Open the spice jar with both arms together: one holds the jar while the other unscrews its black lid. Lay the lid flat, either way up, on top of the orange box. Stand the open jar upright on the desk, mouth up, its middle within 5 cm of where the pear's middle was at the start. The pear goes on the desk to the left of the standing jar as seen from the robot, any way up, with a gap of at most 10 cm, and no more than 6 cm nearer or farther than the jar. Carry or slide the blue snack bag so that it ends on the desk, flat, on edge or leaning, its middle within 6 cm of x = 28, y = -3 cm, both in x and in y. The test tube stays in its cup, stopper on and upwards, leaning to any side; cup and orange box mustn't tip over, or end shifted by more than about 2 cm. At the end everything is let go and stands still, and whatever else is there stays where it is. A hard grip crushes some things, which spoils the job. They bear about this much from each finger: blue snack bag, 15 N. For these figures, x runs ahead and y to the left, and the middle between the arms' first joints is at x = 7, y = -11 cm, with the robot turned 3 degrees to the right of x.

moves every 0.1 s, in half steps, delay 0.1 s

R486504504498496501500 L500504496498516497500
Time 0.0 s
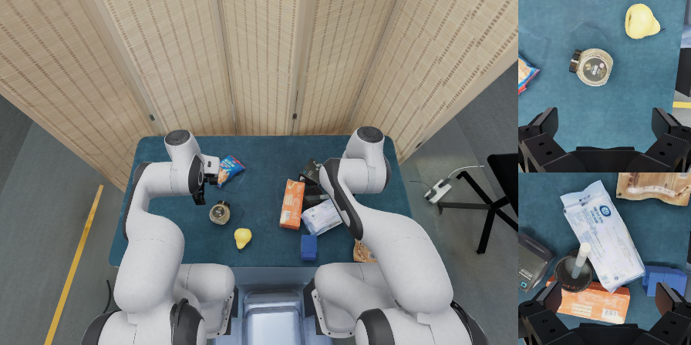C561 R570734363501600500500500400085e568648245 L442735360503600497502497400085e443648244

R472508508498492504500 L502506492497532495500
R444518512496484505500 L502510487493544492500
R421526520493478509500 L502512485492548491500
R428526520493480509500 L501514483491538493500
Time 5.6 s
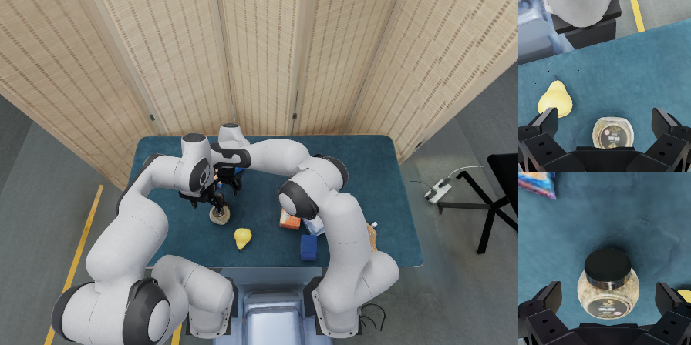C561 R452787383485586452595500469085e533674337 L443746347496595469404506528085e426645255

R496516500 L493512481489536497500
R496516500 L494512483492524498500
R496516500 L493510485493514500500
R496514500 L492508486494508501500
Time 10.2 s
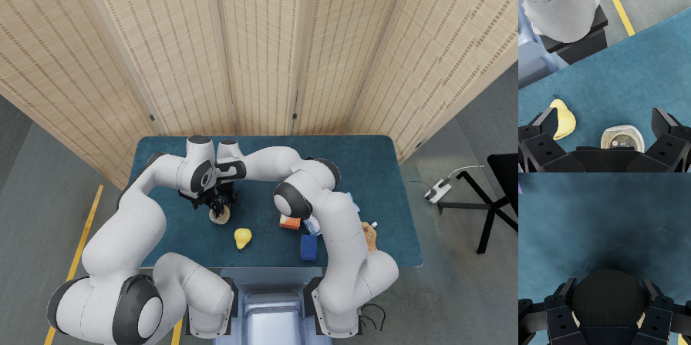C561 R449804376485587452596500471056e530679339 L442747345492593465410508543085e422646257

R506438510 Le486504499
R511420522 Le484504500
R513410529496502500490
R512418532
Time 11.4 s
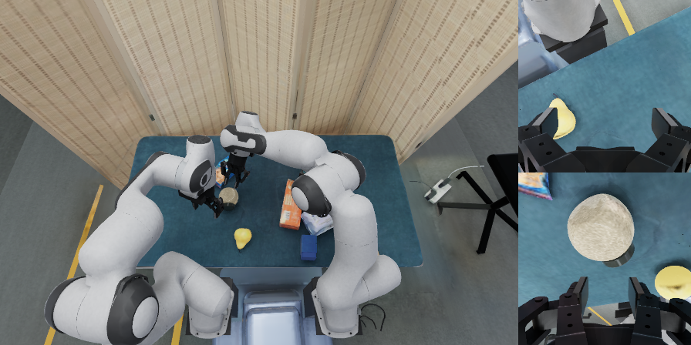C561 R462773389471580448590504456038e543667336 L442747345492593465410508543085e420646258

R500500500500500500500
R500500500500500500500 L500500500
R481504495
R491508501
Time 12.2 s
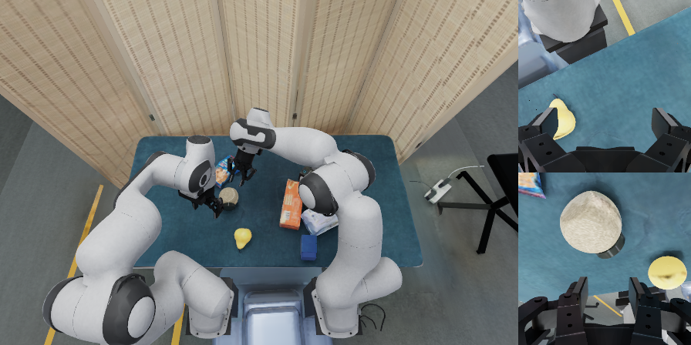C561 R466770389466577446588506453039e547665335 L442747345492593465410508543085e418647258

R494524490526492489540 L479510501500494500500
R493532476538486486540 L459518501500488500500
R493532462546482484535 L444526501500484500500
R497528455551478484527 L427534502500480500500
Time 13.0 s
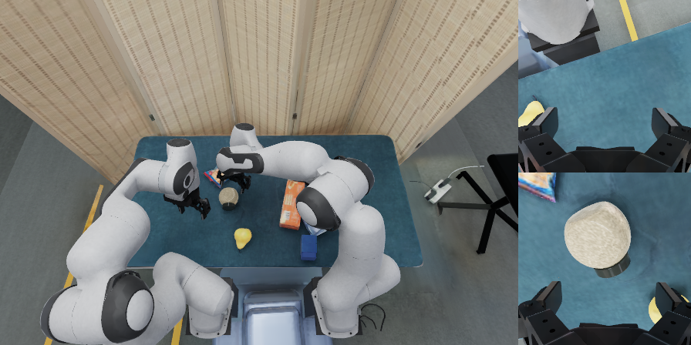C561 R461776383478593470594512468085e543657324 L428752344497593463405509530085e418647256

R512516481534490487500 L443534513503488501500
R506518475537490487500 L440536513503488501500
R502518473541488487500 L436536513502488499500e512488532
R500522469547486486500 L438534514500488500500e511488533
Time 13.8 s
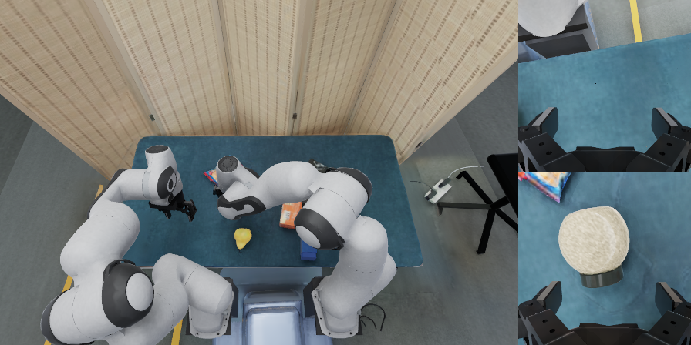C561 R460783375492599509599509489085e539652312 L415759343503593463402509516085e418647259

R489522467550484491500 L484504519
R493514476535490496500 L484504519
R490514480530490496500 L484504519
R490514487528490497500 L485502514
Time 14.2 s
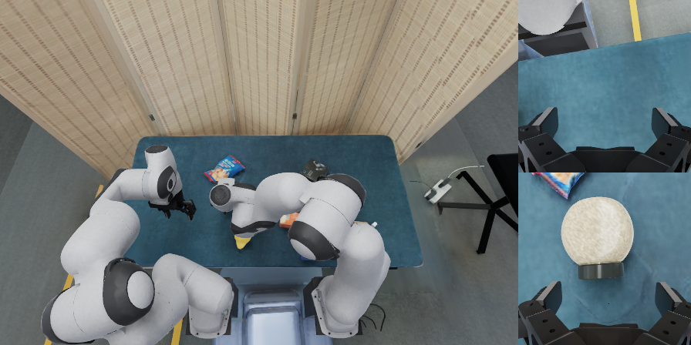C561 R459786369496595531600505499085e535652307 L414760344502593464402508515085e418646260

R489516493528490497500 L489502509e502498511
R488518491522492498500 L493502504e496500505
R486522492518494499500
R486524497515494498500
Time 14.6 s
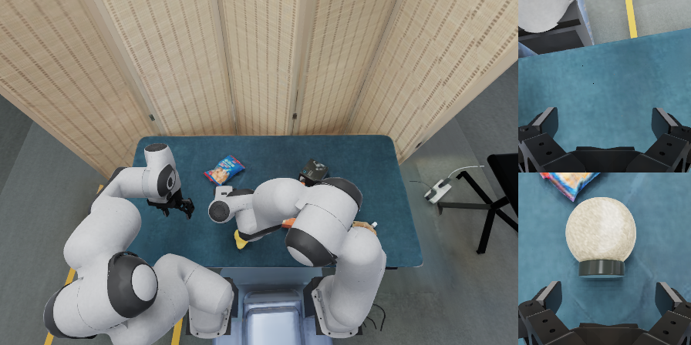C561 R458787367496590542600502504085e533652304 L412760345501593464402508516085e419645262

R487528498517496497500 L504498500
R487528501517496497500 L504498500
R486524504512498497500 L504498500
R486518508510498497500 L504498500
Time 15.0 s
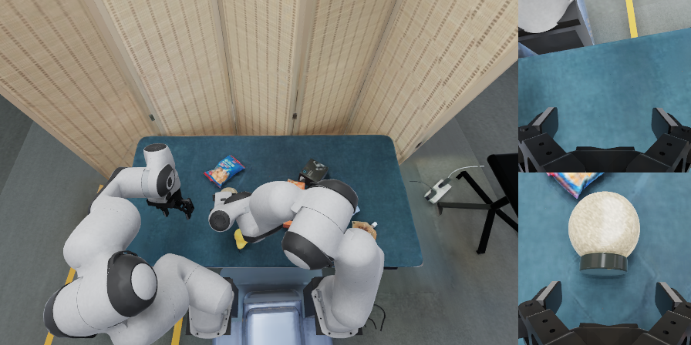C561 R458789365496588547600501507085e531652303 L412760345501593464402508517085e419645262

R487512513508500498500 L503498498
R487508517508500498500 L503496498
R487508517508500498500 L503496498
R486508515508500498500 L502498496
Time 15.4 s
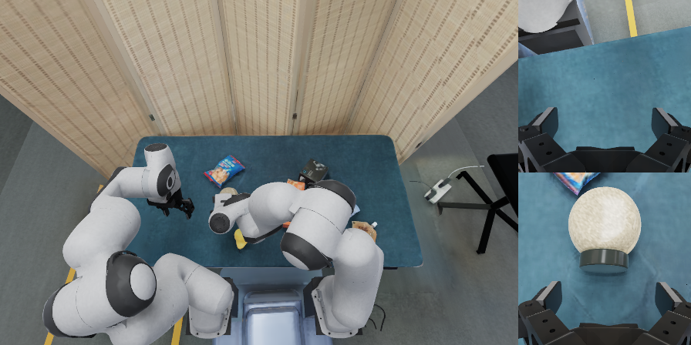C561 R458790365496588548600501508085e530653303 L412760346501593464402508517085e419646262

R488508512506500499500 L502498496
R490508506 L501500495
R495506503 L501500495
L501502495
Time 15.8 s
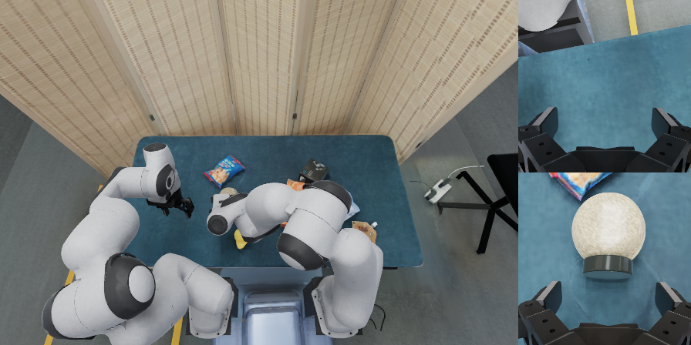C561 R456791367496586551600500508085e528654303 L412760346502594465402508517085e418646261

L501502495
R503496501 L501502495
R502496499 L502502496
R502496499
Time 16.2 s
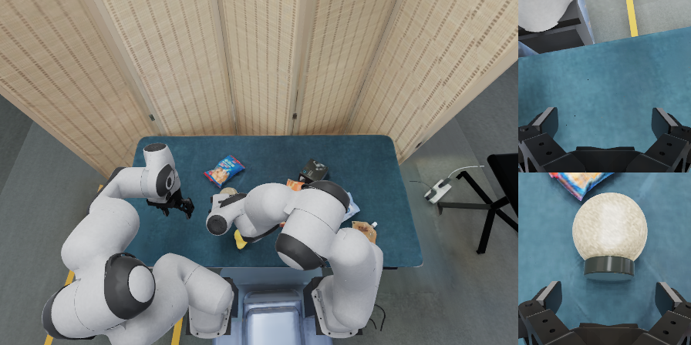C561 R456792367496586551600500507085e527655303 L412760346502593464402508517085e418646261

R503496498
R503496498
R503496498
R503496498
R503496498
R502506503
R502514508
R501524513498502501500
R500536519
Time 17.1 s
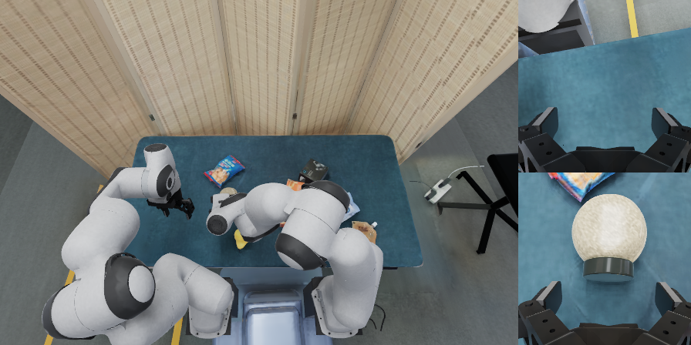C561 R456792368497586551600499508085e527655303 L412760345502593464402508517085e418646261

R496546521
R493552523496500500500
R489554525
R485554525495500503500
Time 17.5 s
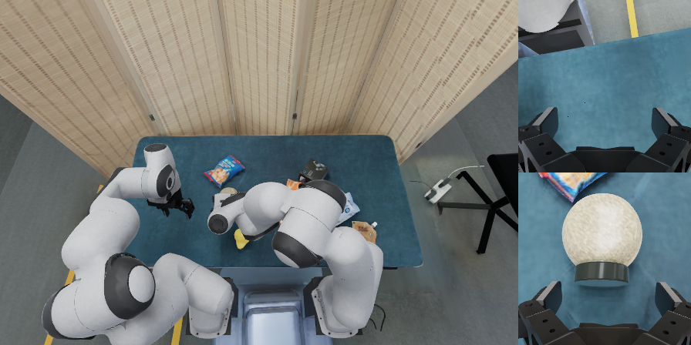C561 R458795370498586552600498506085e525657305 L412760345502593464402508517085e418646261

R485552525496500505500
R484550524496500505500
R484540516496498505500
R486530511
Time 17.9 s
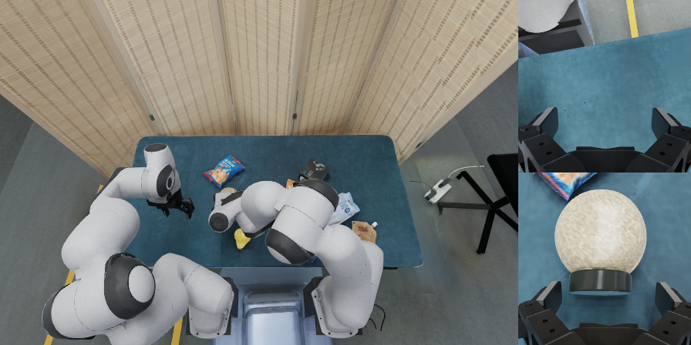C561 R458800373499586551600498506085e522660307 L412760345502593464402508517085e418646261

R487522505
R489516504
R489514504496500505460
R491514505497500502460
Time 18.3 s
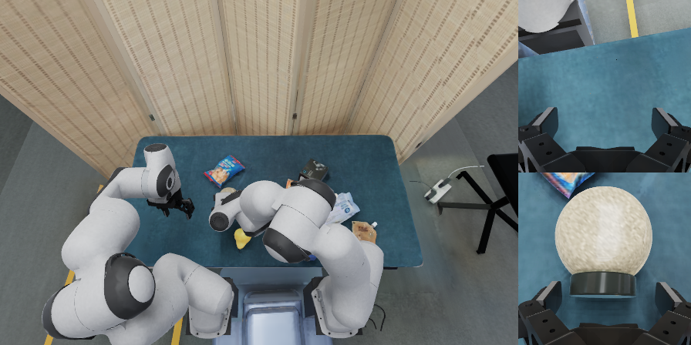C561 R457802373498586551600499506083e520661308 L412760345502593464402508517085e418646261

R495512503498500501460
R496508500498500501466
R496504498500500500475
R501500497500500500482
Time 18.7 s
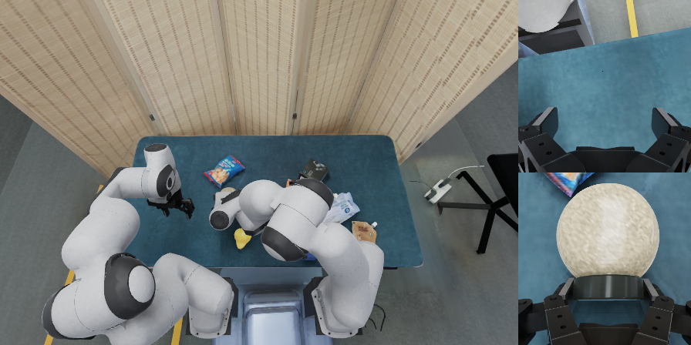C561 R456803374497587550600500506056e519663309 L413760345502593464402508517085e418646261

R501500497500500500482
R501500497500500500482
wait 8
R501490497
R501478497
R501468497
R502456499
R504456500
R508458505
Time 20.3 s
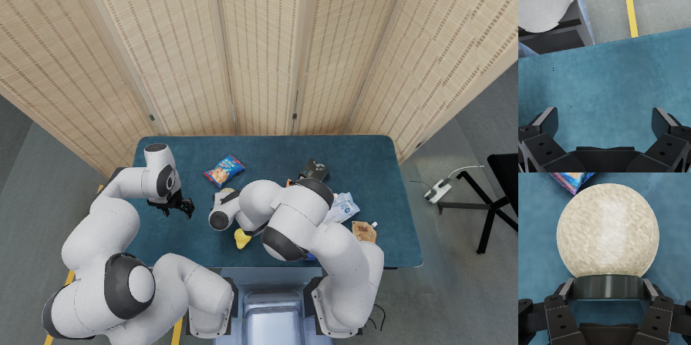C561 R455803373496587549600501507056e519663309 L413760345502593464402508517085e418646261

R510462505
R515466505
R514468503
R514468503
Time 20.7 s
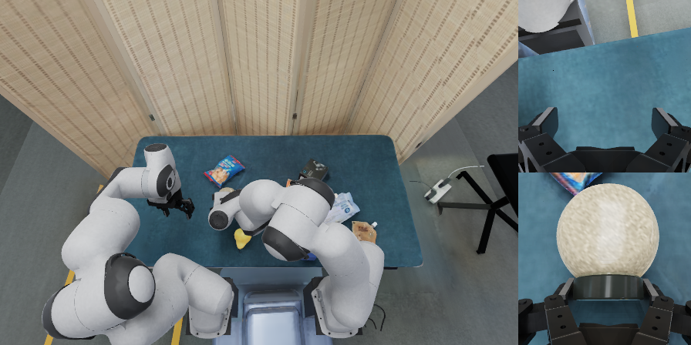C561 R454802373495587549600502506056e520662309 L413760345502593464402508517085e418646261

R514470503
R511476503
R509486499
R503496498
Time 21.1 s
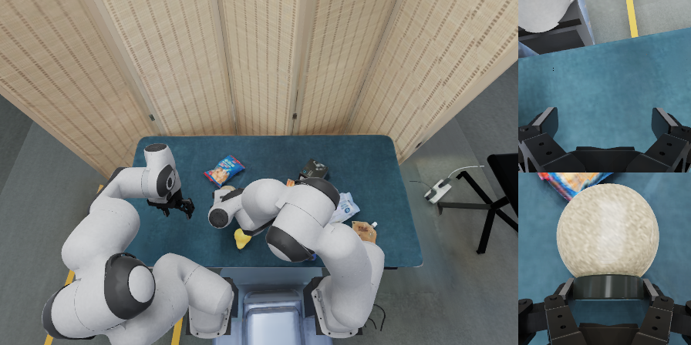C561 R456798374496587550600501506056e522660308 L413760345502593464402508517085e418646261

R501504497
R498506501
R497506502
R496504505
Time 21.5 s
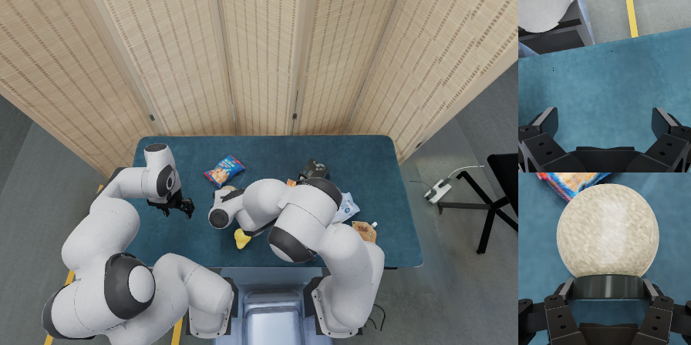C561 R457797373497587550600500506056e523659308 L413760345502593464402508517085e418646261

R495504503
R495504503
R495504503
R495504503
R495504503
R498490504
R499476503498502501490
R503456501484508508490
R508436498472514512490
R520420498464516517490
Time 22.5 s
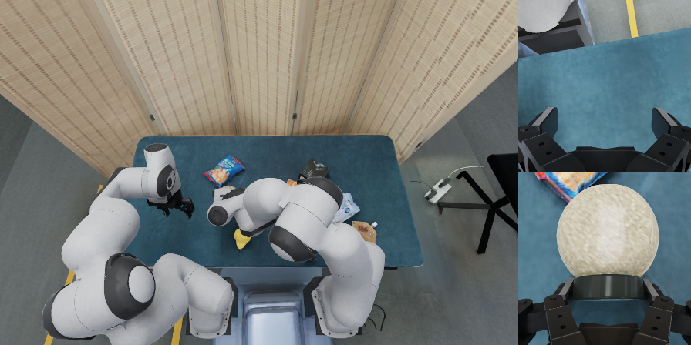C561 R456796373497589546600502503056e525658308 L413760345502593464402508517085e418646261

R534412494461518521490
R548416487460518522490
R557422482460518522490
R567434479458518520490
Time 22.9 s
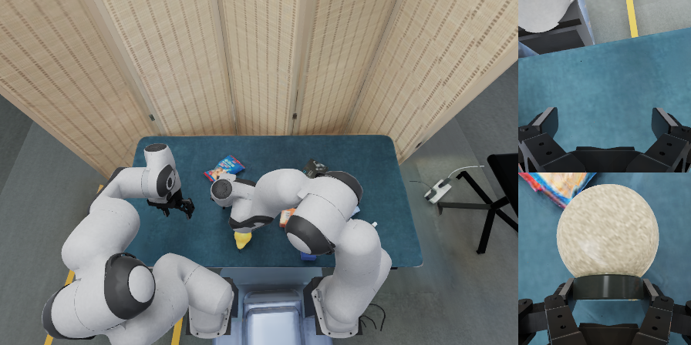C561 R458786375492596526599511490056e535653310 L413760345502593464402508517085e418646261

R574440479460518519490 Le491504496
R578450481460520519490 Le490504495
R580456485462520518490
R581462487462520518490 L512502500500502500500
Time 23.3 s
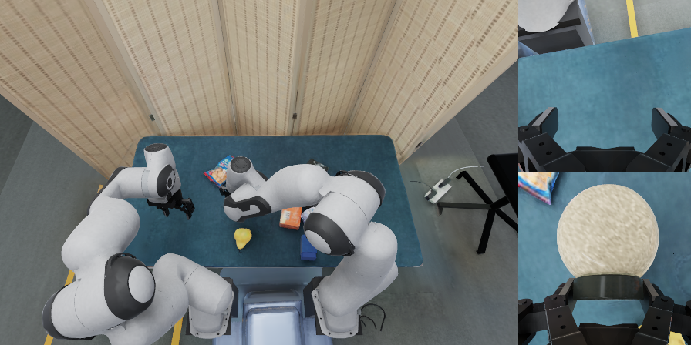C561 R466779373483598503595517475056e545648308 L412760345501593464402508516085e418646261

R580466489462520518490 L526506501500506500500
R580468489462522518490 L554512500500510500500
R579470492462522518490 L577520500499516498500
R572474492465520516490 L594524502499518498500
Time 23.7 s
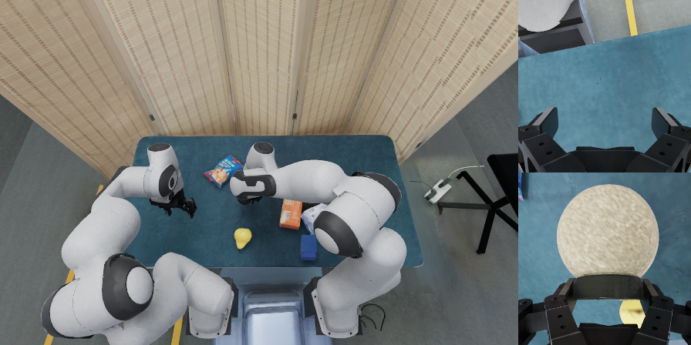C561 R477775371472595483590519461056e551646306 L416760346500593464402508519085e417646262

R567476495470520516490 L604528503501520497500
R558478496473518514490 L604528503501518497500
R556480497474516511490 L604528503501518497500
R555480495474516511490 L604530503501516497500
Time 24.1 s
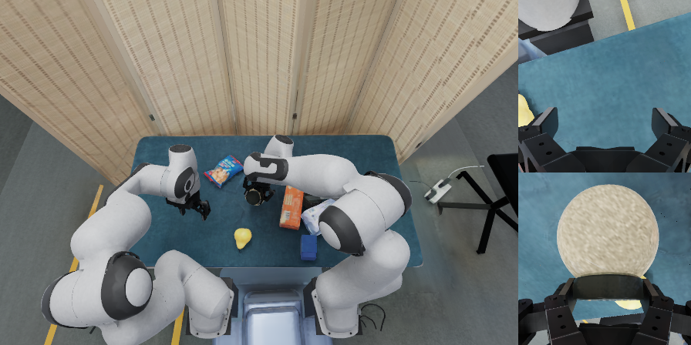C561 R486773370462588470584519450056e555645307 L429763346496593464405507530085e416646265

R555480498472516512490 L604532503501516497500
R552480501472518512490 L603534504499516498500
R554480505472518512490 L603536504497518499500
R552484506472518512490 L601536505497518499500
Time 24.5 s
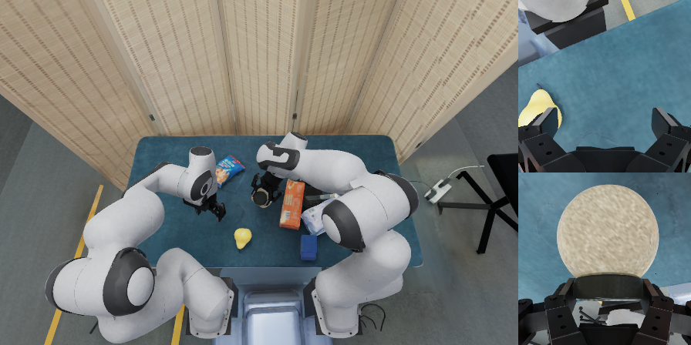C561 R493771369455580460579516441056e558645308 L443765347493594466408508539085e417645269

R551486507471518513490 L602536507497518499500
R550490505471518513490 L602538507497518499500
R548494506469518514490 L600536508497518502500
R551496507468518512490 L597542507497518502500
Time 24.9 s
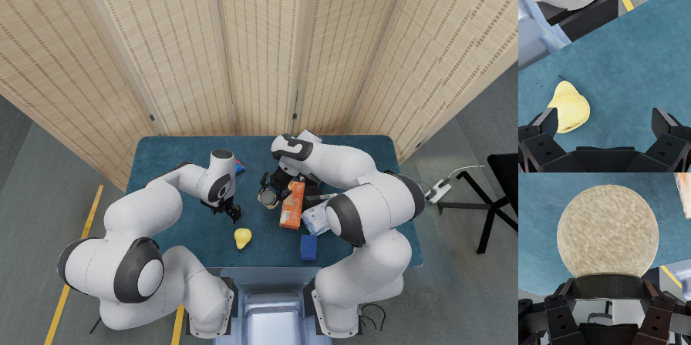C561 R500768368446570454573512433056e561646310 L458769347491594467413509549085e422643277

R551498507468518512490 L591546508497516502500
R547498509469516511490 L582550509497516502500
R536500509477512509490 L558542512497512502500
R528500509479510508490 L537546508497512502500
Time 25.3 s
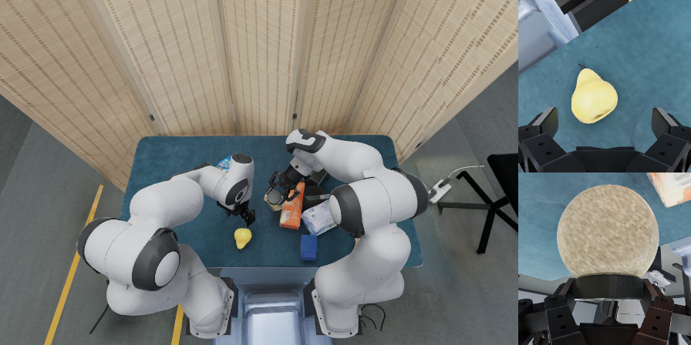C561 R507767368438560449567506426056e563647314 L471774346488594468417508556085e430641284

R523500507483508506490 L523548507498510501500
R522500505483508506490 L515548502497510499500
R522500505484508505490 L513546499496510498500
R522500505486508504490 L512544497496510498500
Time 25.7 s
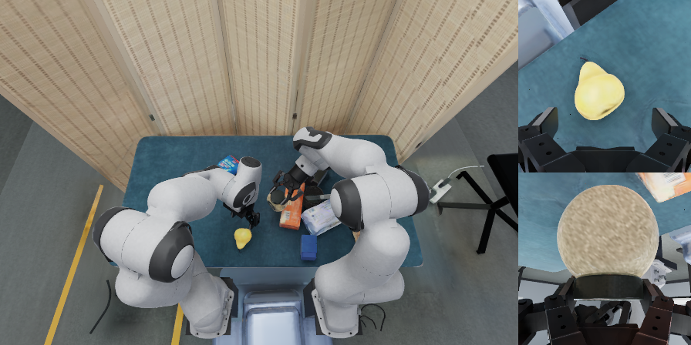C561 R510766368434554447564504424056e565648317 L474779346485594469420507559085e436641289

R517502506489506502490 L512536497498508497500
R512502504491504501490 L509534495498506497500
R508502505493504500490 L506532494498504497500
R507502503495502499490 L505534492498504497500
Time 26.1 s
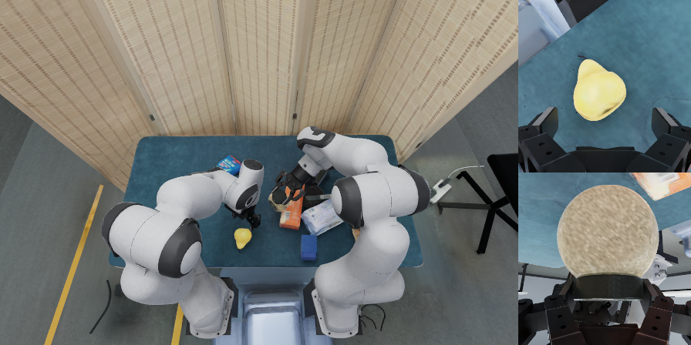C561 R512766368432551447563502422056e566649318 L475782346484594469421506561085e440641291

R508504505495502499490 L504534491498504497500
R508504505495502499490 L504532491498504497500
R507504503495502499490 L505528492497504495500
R507504503496502498490 L506522494497504495500
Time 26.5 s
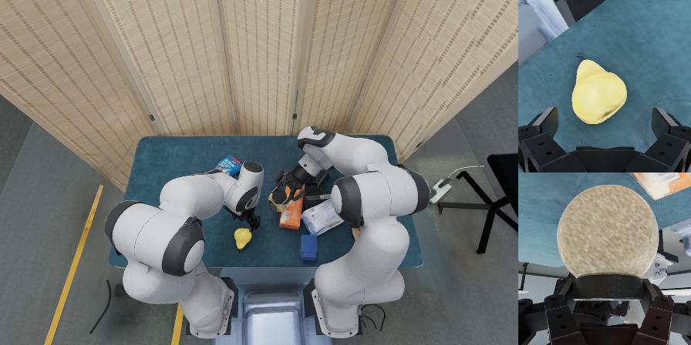C561 R512766369432550447563502422056e566649318 L474784345483594469421506562085e441641292

R503502501 L507520496
L506518499
L506518499
L503516498
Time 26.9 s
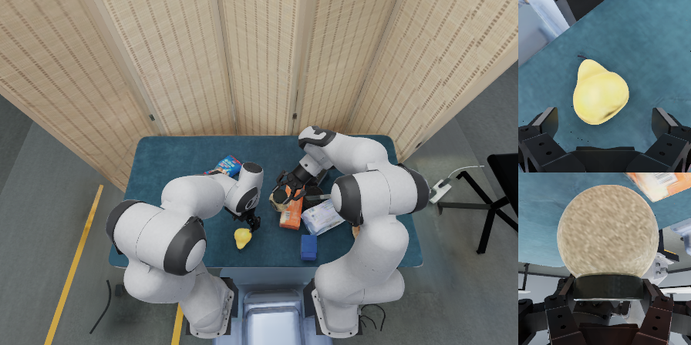C561 R513767369431549447562501421056e566650319 L475785345484594469422508562085e442641292

L502512499
L502506499
hold
hold
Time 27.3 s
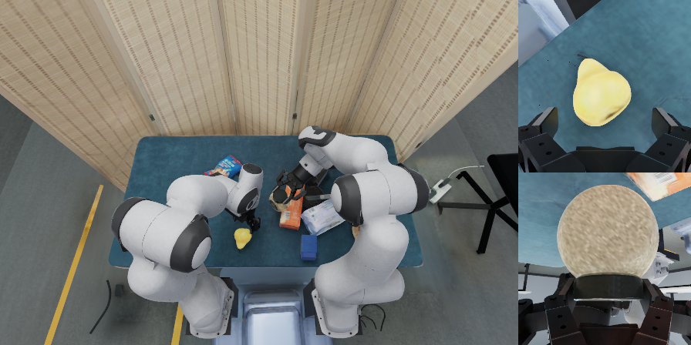C561 R513766369431549447562500421056e566650319 L475787344485594468423509563085e444641293

L501496502
L501496502
L501496502
L501496502
L501496502
L501496502
L501496502
L501506497
L500518493501498502500
L499532487
L497548479
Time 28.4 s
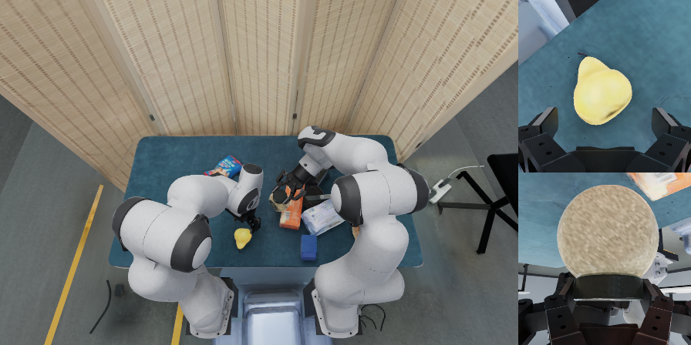C561 R512766369432550446562500422056e566650319 L475787344485594469422509562085e445641294

L492556475
L487560475
L487560478
L486558480
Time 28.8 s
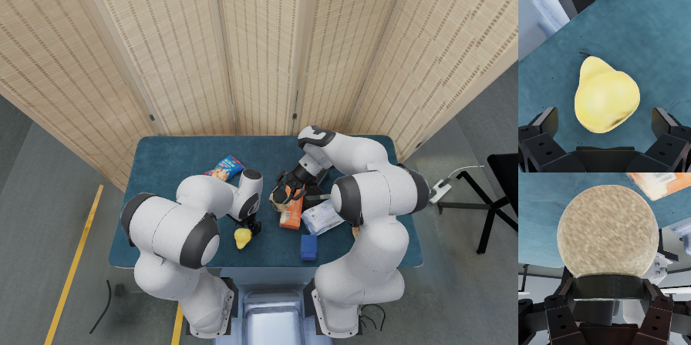C561 R513766369432550446562500422056e566650319 L475793342486594469422509562085e449642296

L484556481
L484556481
L484552481
L484550481
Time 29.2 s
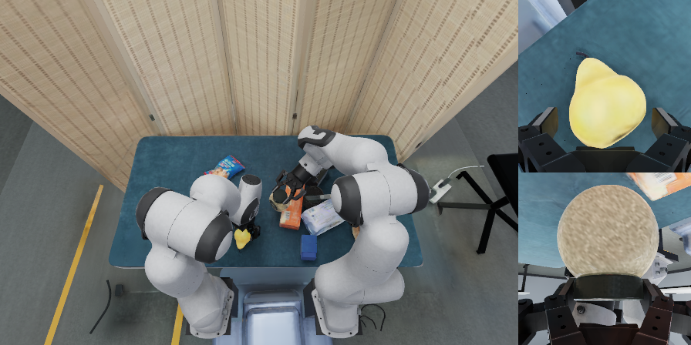C561 R513766369432550446562500422056e566650319 L474800340486594469422509561085e456643299

L486538485
L489526490
L491518493
L492512495
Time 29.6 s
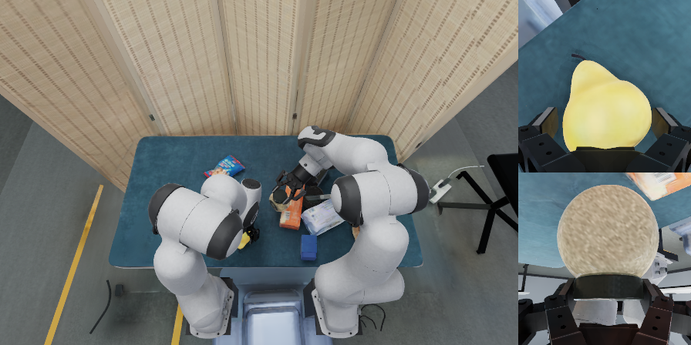C561 R513766369432550446562500422056e566650319 L473804338485594468422508562085e460645302

L494510494499500503462
L494508494499500503462
L495508496499500503465
L495506496499502503475
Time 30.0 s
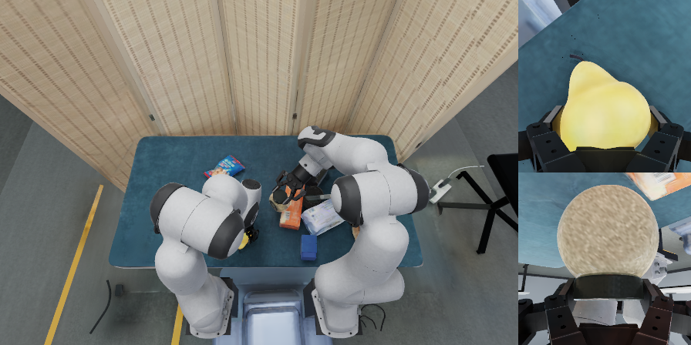C561 R513766369432550446562500422056e566650319 L473804338485594468422508562069e461645302

L496506498499502503481
L496506498499500503482
L496506498499500503482
L495506496
L496506498
L496506498
L496506498
L496506498
L496506498
L496506498
L496506498
L496496498
L496486498
L496470498
L496454498
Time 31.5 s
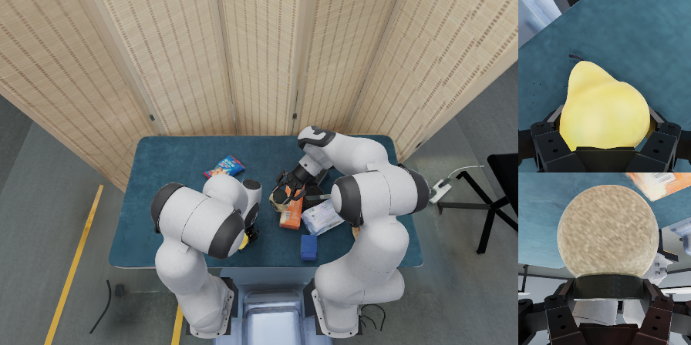C561 R513766369432550446562500422056e566650319 L473805338484594468422508562065e461645302

L496444498
L501438497
L502446496
L501458495
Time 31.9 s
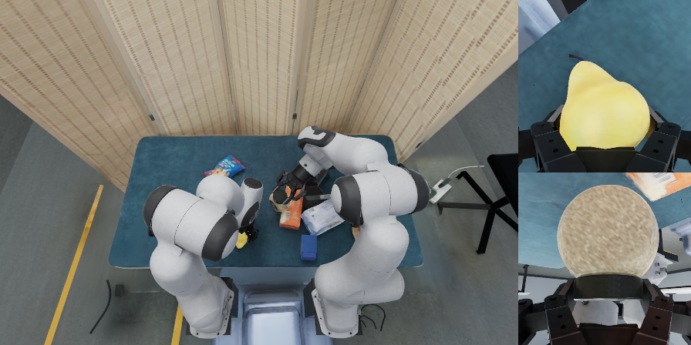C561 R513766369432550446562500422056e566650319 L473801338482593469423507563065e458644300

L499468494
L493474492
L493476492
L493476492
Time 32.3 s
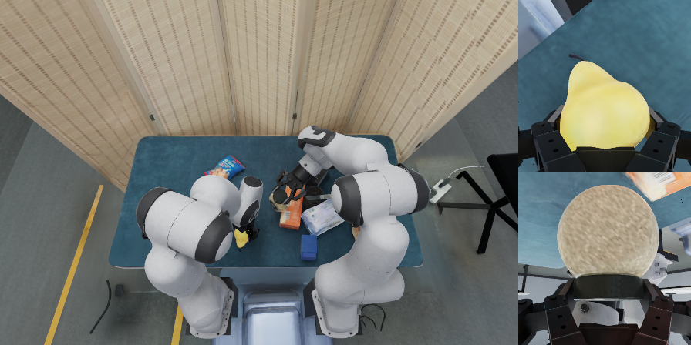C561 R513766369432550446562500422056e566650319 L473799338483593468423507563065e455643299

L498478497
L502482499
L503488501
L500494500
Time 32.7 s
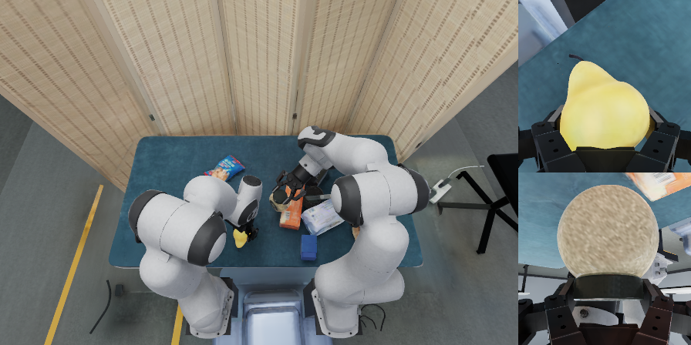C561 R513766369432550446562500422056e566650319 L473797338483593468422507562065e451642297

hold
L498504501
L497504502
L498504504
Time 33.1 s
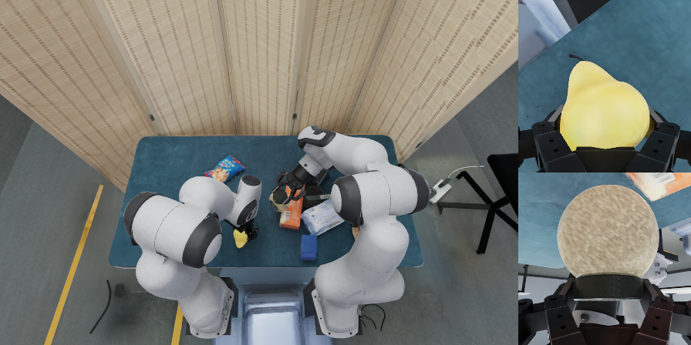C561 R513766369432550446562500422056e566650319 L473796337484593468421508561065e449642296

L498504504
L499504503
L499504503
L499504503
L499504503
L484504505
L471504506
L445502510500494500490
L426500509502486499490
L412500509501470497490
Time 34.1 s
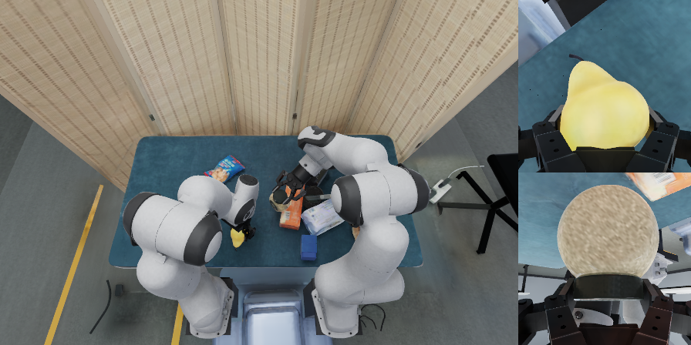C561 R513766369432550446562500422056e566650319 L468797338483593468421506560065e449642297

L408498506502458496490
L413494506503450493490
L417492505503446493490
L421492505506444494490
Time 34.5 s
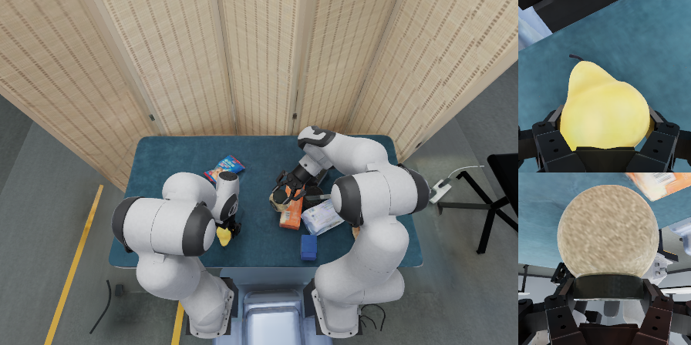C561 R513766369432550446562500422056e566650319 L452797340488592464410506544065e444642297

L423492504506444494490
L424498506505444497490
L425502508505442497490
L440520508505454497490
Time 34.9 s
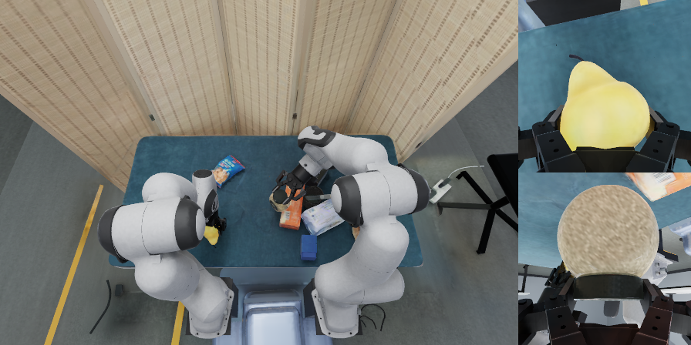C561 R513766369432550446562500422056e566650319 L438797341499593462402506517065e439642297

L453538512505466497490
L472550512503482498490
L480554510501494502490
L483542510
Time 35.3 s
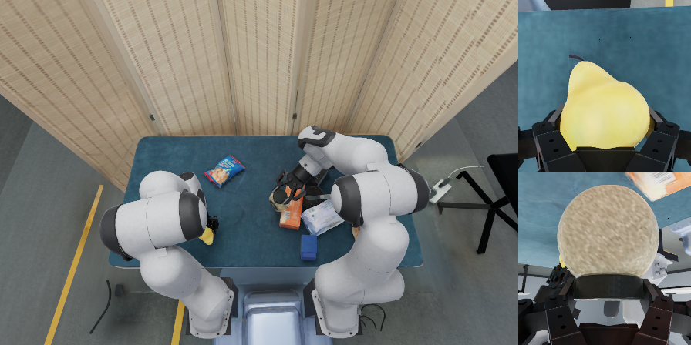C561 R513766369432550446562500422056e566650319 L433800341510593465400510498065e440643301

L487528513501504506490
L489516516
L494508517
L499504517504502500520
